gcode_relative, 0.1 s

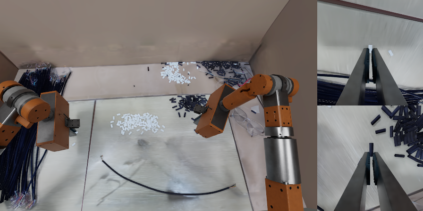R 583 -195 41, 7 20 -98, 86 -50 -4, 4. L 562 270 23, 0 0 -100, -99 -17 0, 3. Camera 379 -3 615, 43 -7 -90, -5 -100 5

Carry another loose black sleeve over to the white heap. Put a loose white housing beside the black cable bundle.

T1 G91 G1 X-3.0 Y5.1 Z0.6 A0.5 B-0.4 C1.3 S0.0
T2 G91 G1 X0.3 Y0.9 Z-1.7 A0.3 B0.1 C-0.7 S0.0
